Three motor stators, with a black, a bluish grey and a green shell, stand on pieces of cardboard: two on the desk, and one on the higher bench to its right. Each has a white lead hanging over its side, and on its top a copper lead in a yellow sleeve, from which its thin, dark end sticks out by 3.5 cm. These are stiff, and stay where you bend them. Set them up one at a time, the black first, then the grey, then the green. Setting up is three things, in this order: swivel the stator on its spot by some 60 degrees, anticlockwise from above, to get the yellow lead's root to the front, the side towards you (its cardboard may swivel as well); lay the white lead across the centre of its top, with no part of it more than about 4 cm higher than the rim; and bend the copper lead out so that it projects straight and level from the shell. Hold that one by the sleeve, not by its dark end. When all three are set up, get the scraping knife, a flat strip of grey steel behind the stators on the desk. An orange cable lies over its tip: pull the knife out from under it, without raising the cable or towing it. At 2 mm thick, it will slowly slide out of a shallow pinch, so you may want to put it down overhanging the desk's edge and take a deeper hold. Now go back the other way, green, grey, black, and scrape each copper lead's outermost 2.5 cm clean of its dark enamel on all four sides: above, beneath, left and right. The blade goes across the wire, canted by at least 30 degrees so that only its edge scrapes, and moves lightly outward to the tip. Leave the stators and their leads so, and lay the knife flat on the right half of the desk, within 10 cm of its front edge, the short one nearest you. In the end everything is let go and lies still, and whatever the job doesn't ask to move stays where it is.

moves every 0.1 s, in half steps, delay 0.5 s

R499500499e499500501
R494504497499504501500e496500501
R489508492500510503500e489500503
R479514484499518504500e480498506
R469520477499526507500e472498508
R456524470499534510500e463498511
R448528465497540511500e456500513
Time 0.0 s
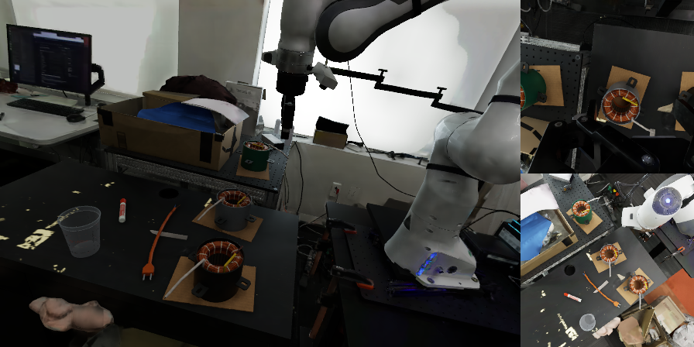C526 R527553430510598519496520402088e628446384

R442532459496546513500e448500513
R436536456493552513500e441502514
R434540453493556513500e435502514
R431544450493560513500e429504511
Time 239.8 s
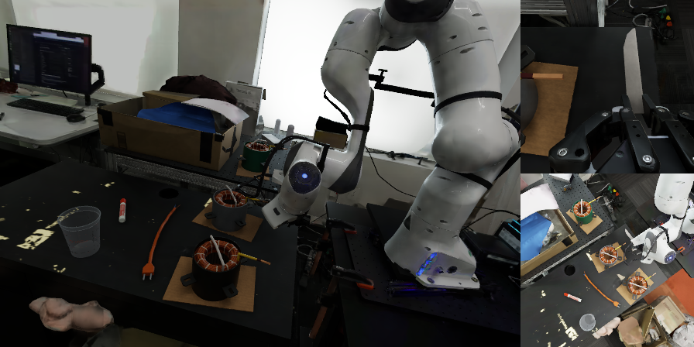C526 R544630428510580560598502482019e579472423

R511530489e473520490
R511520489
R510514487
R510508487499498499520
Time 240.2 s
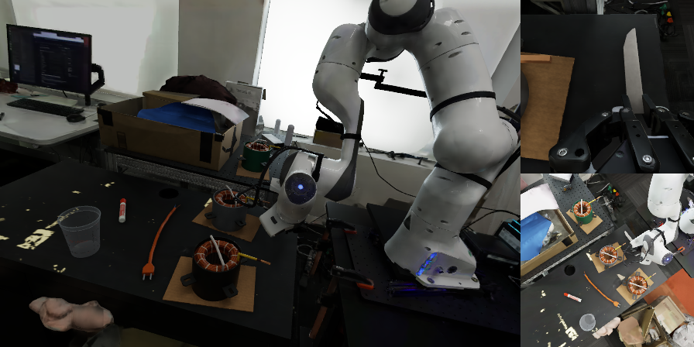C526 R544637427510580559598501482019e574478427

R511506489499498499520
R514504489499498499520
R514504489499498499512
R514504489
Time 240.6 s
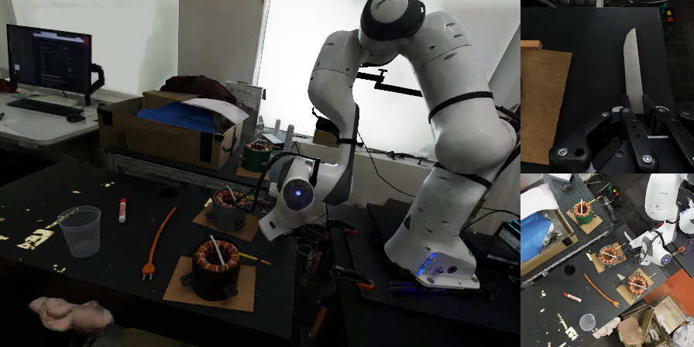C526 R544640427510580559598501481019e572481427

R511502489
R508500492
R506498494
R503498500
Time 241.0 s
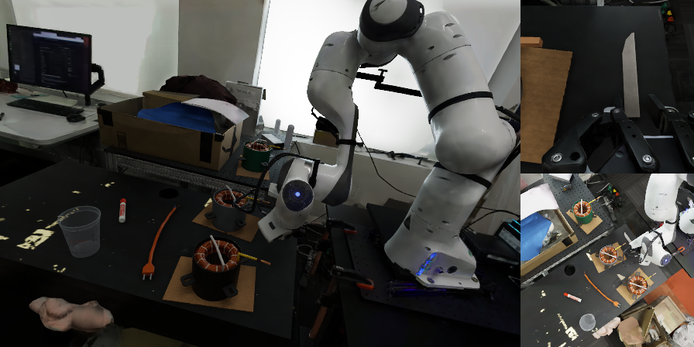C526 R544641427510580560598501482037e571482427

R501496501
R500496503
R500494503
R497482497
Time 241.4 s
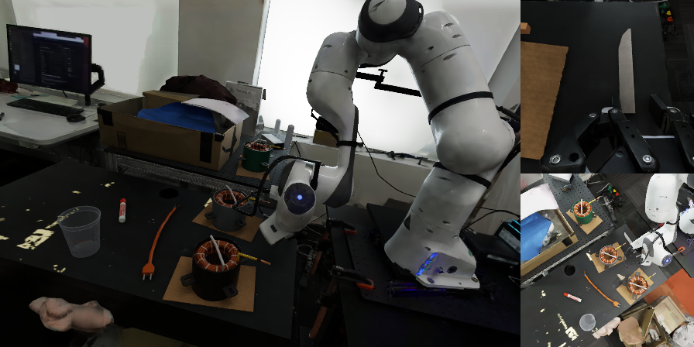C526 R545642426510580559598500482039e570482426

R497470492
R497450483
R497434475
R500414472
R501400473
R504382476
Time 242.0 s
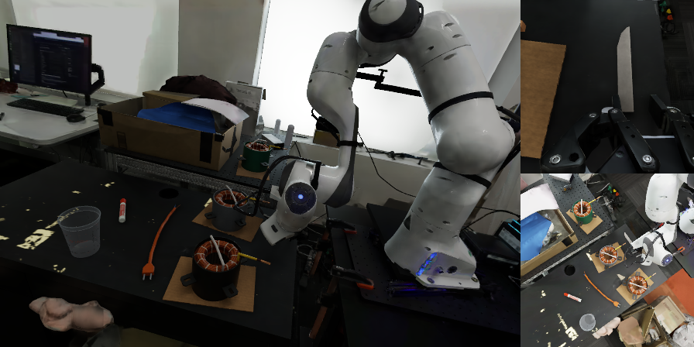C526 R545642425510580559598500482039e571481426

R504368479
R507368482
R509374486503498494500
R510398493504498496500
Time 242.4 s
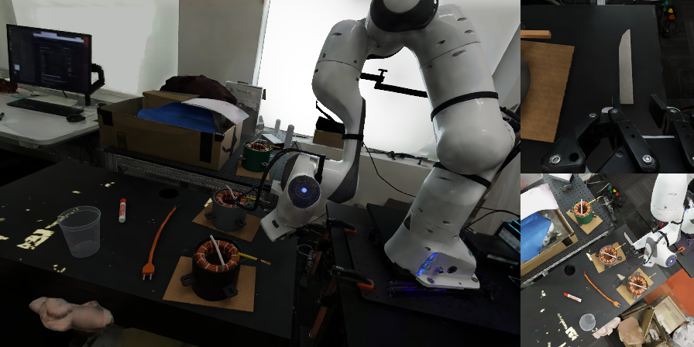C526 R543634422509581559598502482039e574475421

R511418497504498496500
R513448501
R513470501
R510484501
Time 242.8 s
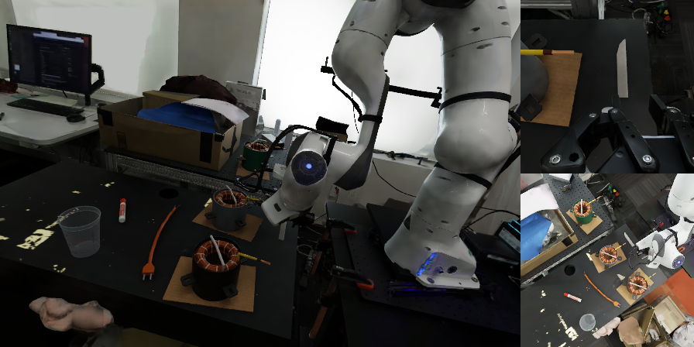C526 R542619417509581558598502481039e583462411

R507494499497502494500
R504496496496502493500
R501498496496500496500
R497498497
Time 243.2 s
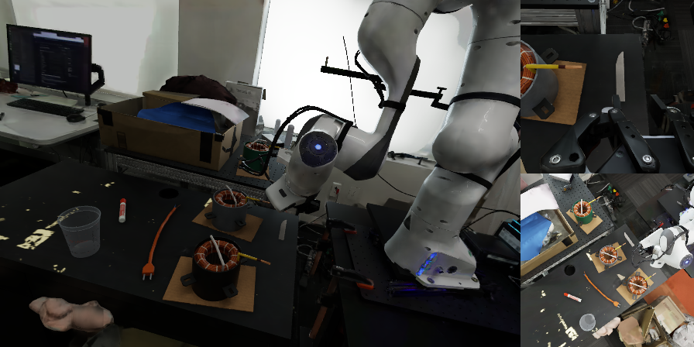C526 R542608416508579560598503483039e592454399

R496498499
hold
hold
hold
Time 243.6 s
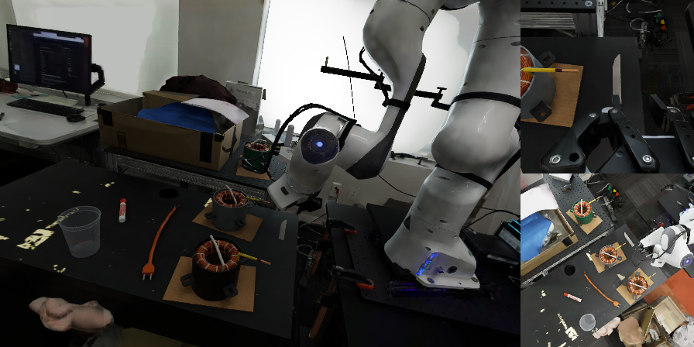C526 R544607416510580560598501482039e594452397

hold
hold
hold
hold
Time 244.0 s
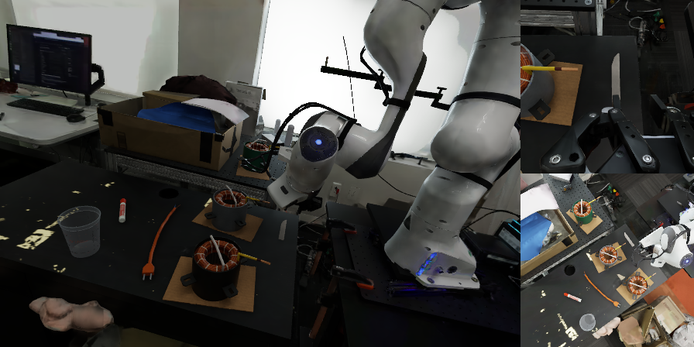C526 R543606416510580559598500482039e594452397

hold
hold
hold
hold
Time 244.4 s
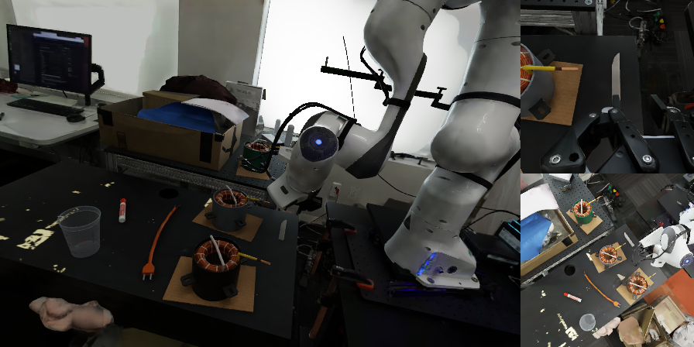C526 R543606416510580559598500483039e594452397

hold
hold
hold
hold
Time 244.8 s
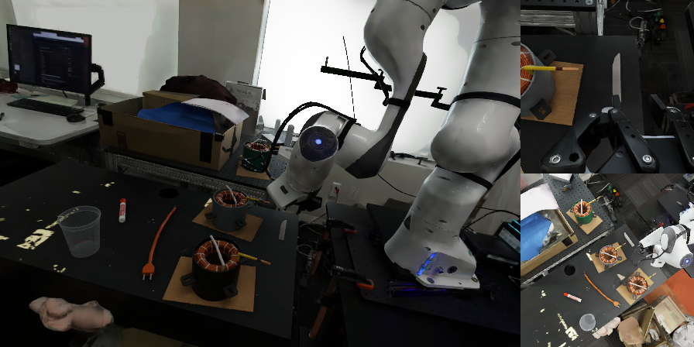C526 R543606416510580559598501483039e594452397

done
